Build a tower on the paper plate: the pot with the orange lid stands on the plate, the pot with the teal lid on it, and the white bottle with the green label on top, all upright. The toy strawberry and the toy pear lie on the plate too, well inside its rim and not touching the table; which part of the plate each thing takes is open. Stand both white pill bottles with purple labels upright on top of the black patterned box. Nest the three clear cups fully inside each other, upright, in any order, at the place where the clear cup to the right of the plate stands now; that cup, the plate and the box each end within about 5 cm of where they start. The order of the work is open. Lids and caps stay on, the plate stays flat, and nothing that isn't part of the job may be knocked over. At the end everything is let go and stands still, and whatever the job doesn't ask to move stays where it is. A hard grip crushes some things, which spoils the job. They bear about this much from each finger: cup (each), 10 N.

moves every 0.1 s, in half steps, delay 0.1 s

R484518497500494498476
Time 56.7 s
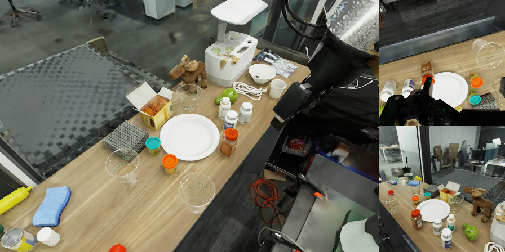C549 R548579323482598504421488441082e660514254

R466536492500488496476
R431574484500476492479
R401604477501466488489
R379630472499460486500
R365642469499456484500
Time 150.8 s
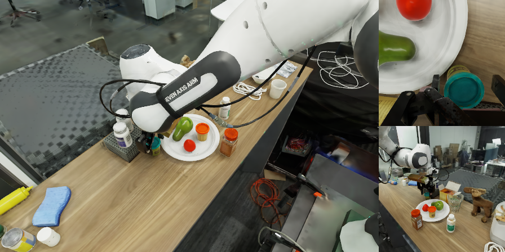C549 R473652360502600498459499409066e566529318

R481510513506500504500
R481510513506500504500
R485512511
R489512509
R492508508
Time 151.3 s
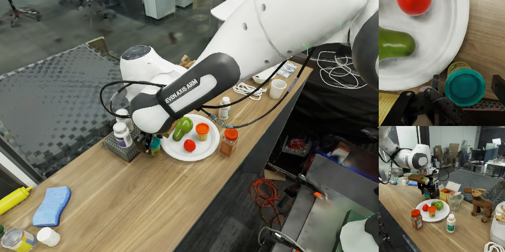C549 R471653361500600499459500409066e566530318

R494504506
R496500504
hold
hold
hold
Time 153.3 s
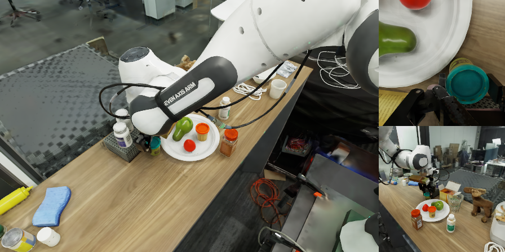C549 R470652362501600501459501409050e567529318

R528360507
R573370520498510502490
R615396532498518502490
R654438538498524502490
R678466541498528500490
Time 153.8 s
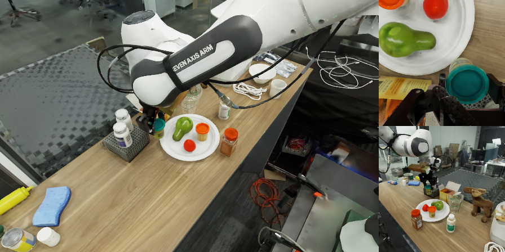C549 R480633369501600501452501412050e576519315

R676480537498528502490
R665480533500526504490
R629482521500522506490
R600482511502516508490
R556484499502508508490
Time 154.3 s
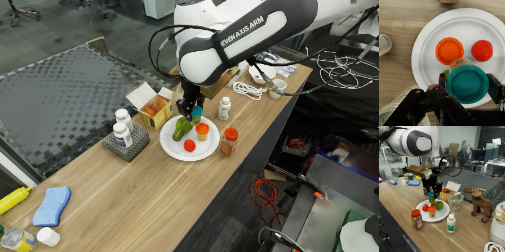C549 R509631378504600499438502422050e589510313

R526488491502502508490
R509492488502500508490
R501494490502498508490
R498494492502498508490
R496494494502498506490
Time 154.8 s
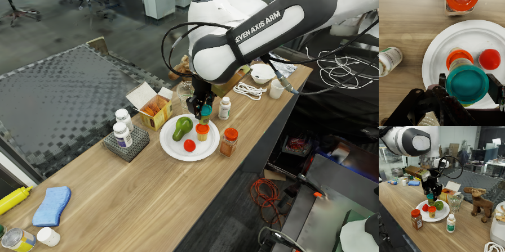C549 R513630378503600499436501423050e593508312

R498492494502498506490
R498494496
R500496496
hold
hold
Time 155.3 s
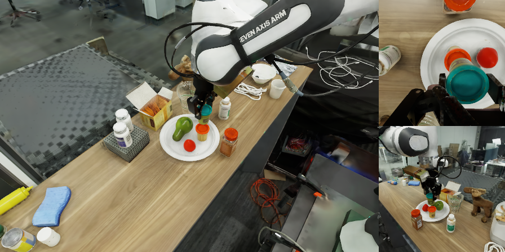C549 R513629377500600500437500423050e594507311

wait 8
R496526504
R496550506
R496558506
R498556504
R498538504
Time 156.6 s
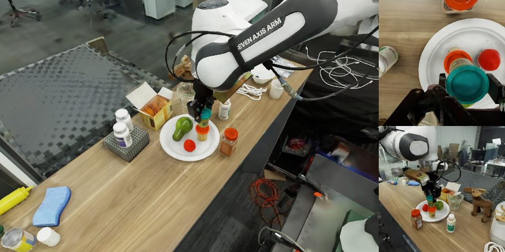C549 R512635377500600500437500422050e592508312

R500518504
R500506504
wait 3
R500504502
R500508502
R500510502
R500514500
R500512500
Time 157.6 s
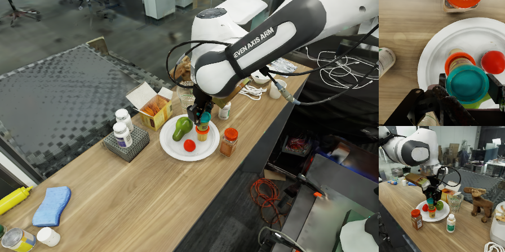C549 R512638377500600500437500423050e590510314

R500510500
R500508500500500498528
R500506500500500500528
R500506500500500498528
R500504500500500500521
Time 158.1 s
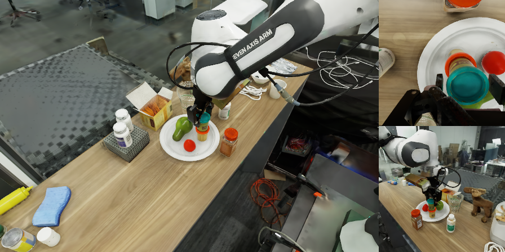C549 R512639377500600500437500423066e590510314

R500504500500500500513
hold
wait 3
R500468500
R500440500
R515402519
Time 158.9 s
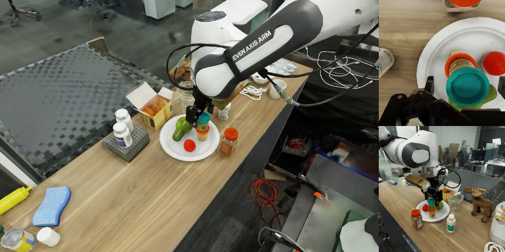C549 R512638378499600500437500423079e591509314

R536374534
R571406568
R599450595
R615496608
R614526612496498496500
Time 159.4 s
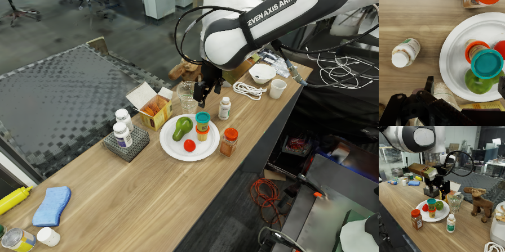C549 R522625391498600502436501423079e597507313

R589530591494498496500
R562526573
R526514545
R505506524
R493498510
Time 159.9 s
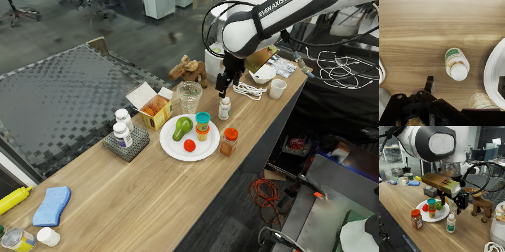C549 R536630404500600500437500423079e598508318

R492496504
R494494504
R494496502
R496496502
hold
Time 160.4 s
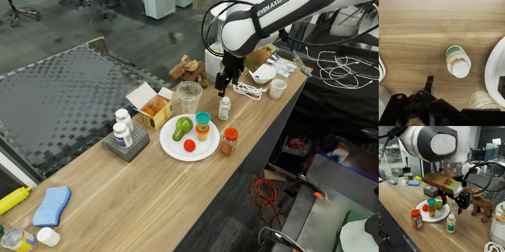C549 R535629405499600500437500422079e598509319

hold
hold
hold
hold
R502550498
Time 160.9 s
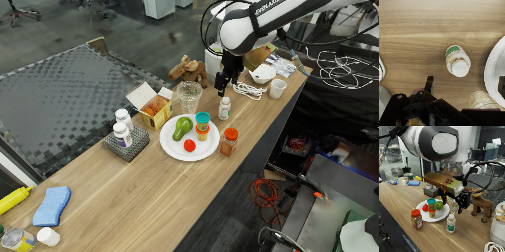C549 R535629405500600500437500422079e597510320

R502600498
R500616500
R500616502
R500584504
R498550504506500502500
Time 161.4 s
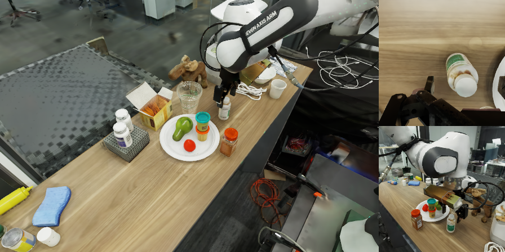C549 R536646404502600497437499422079e593514324

R498520504506502504500
R498504504506502504500
R498498502506502504500
R498496502506502504500
R498498502504502504500
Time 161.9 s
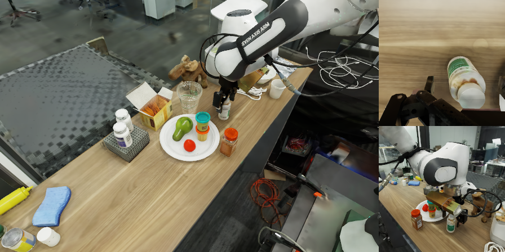C549 R536649405502600498437500422079e591516326

R498498500504502504500
hold
R502500496
R504498494
R504496494500500500460
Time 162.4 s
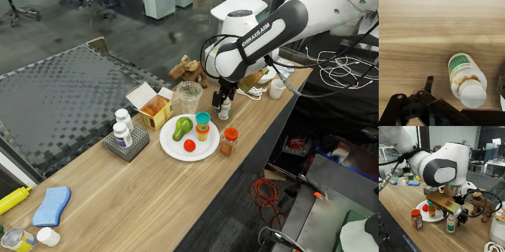C549 R535649405501600500437500422079e591516326

R502494494500500500460
R502494496500500500460
R502494498500500500460
R500496498500500500460
R500498500500500500460
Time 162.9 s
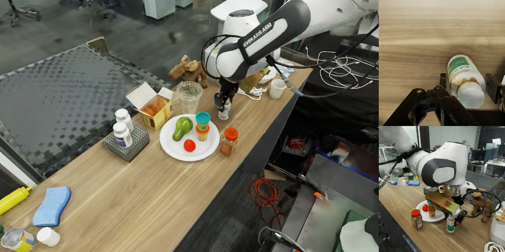C549 R536648405500600500437500423043e592515325

R500474500500500500460
R498446500500500500460
R498396498500500500460
R498358492
R485336473
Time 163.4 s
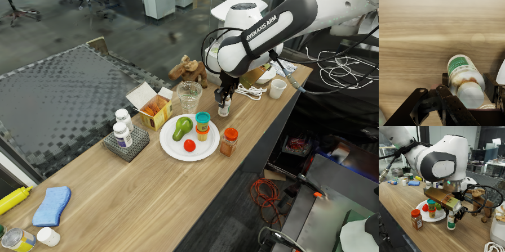C549 R535639405499600501437500423043e595512322

R472330459
R446358427
R425390404498500494490
R410432387498500494490
R404464383498502492490
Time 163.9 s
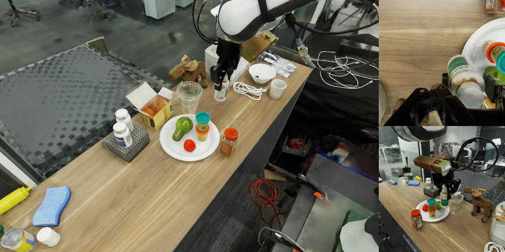C549 R524613392497600500437498422043e601505310

R421484400500502492490
R440494421500502492490
R472498457500502494490
R493498482500502494490
R506496498500502494490
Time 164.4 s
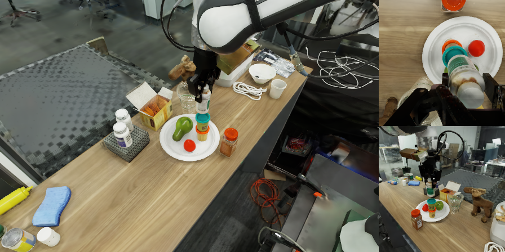C549 R511612377498600500438499422043e600504306

R510496505500502494490
R510496505500502494490
R508496504500502494490
R506494504
R502494504
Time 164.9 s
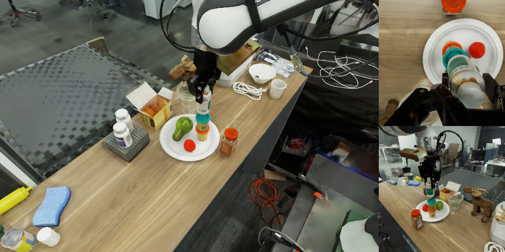C549 R513612377500600500437500422043e600504306

R498494504
R496496502
R494498502
R494502500
R496502502
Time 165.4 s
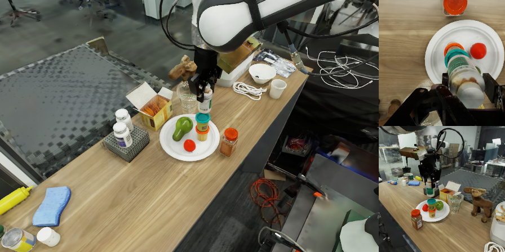C549 R513611377500600500437500422043e600503306

R498504502
R498504502
R498504502
R498504502
R498504502
R498502502
R494526504
R492550506
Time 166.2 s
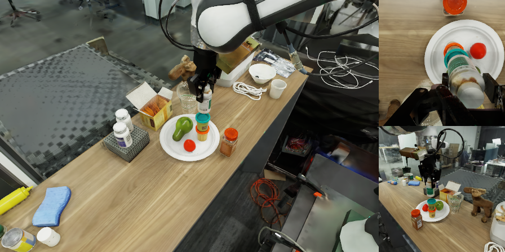C549 R513611377501600500437500422043e599504306

R492556506
R492552508
R492534508
R494516506
R496504504504502506490
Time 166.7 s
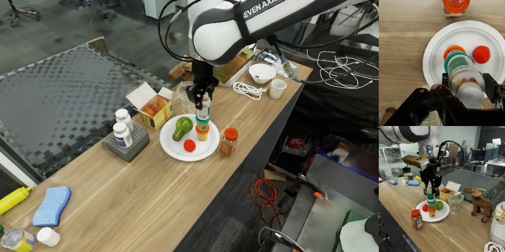C549 R512619377503600498437500422043e596506309

R496498504504502506490
R496498504504502506490
hold
R500504500
R504510496
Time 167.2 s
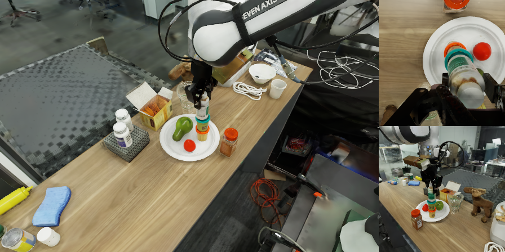C549 R511619378501600500437500423043e596506309

R506512494
R506512494
R504510494
R504510494
R506510494500500500528
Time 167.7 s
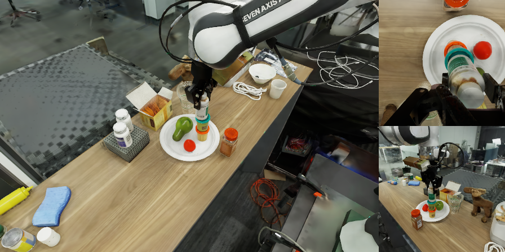C549 R511620378500600500437500423043e596506309

R506510494500500500528
R506510494500500500528
R504508496500500500521
R502502498500500500513
hold
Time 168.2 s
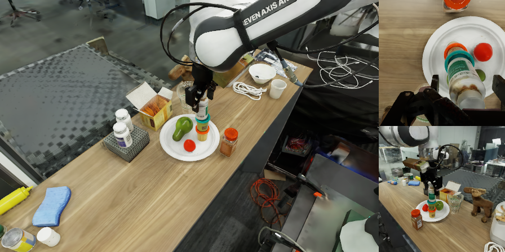C549 R512622378500600500437500423072e596506309

hold
hold
hold
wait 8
R502464498
R502426498
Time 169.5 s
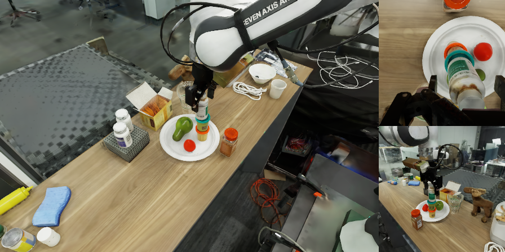C549 R511621378500600501437500423071e598505308

R517376485
R534340472
R555358453498500498511
R571390438498500498511
R557442447496498498508
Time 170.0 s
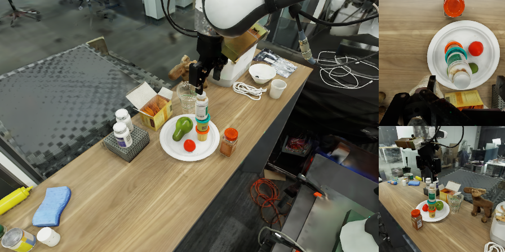C549 R516597375499600502436501423082e605501301

R540482460
R521504475
R509512484
R505512488
R500506492
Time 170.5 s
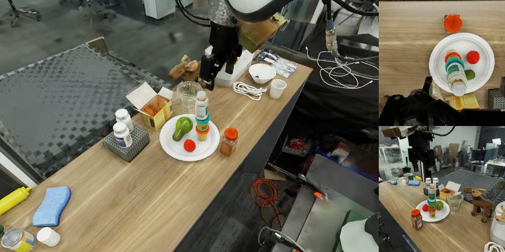C549 R522595371500600501436501423082e612499296

R498502494
R496498496
R496498498
R496498500
R498498502
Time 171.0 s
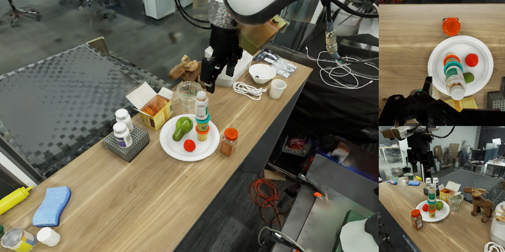C549 R522595370501600500437500423082e611499296

R498498504
R498498504
R498498504
R498498504
R500498504
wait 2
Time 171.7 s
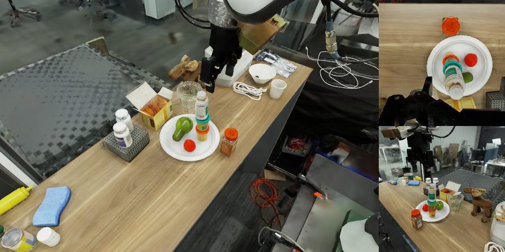C549 R521595370500600500437500422082e611499296

hold
hold
hold
hold
hold
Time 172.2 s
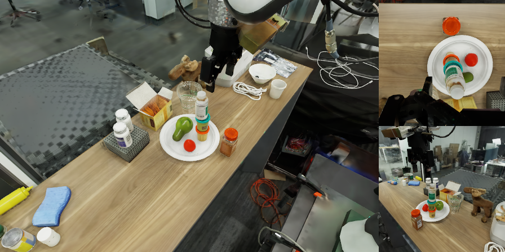C549 R521595370500600500437500422082e611499296

hold
hold
hold
hold
hold
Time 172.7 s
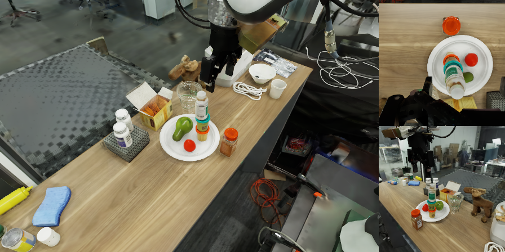C549 R521595370501600500437500422082e611499296

hold
hold
hold
hold
hold
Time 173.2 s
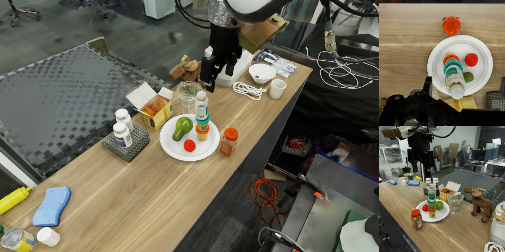C549 R521595370501600500437500422082e611499296

done
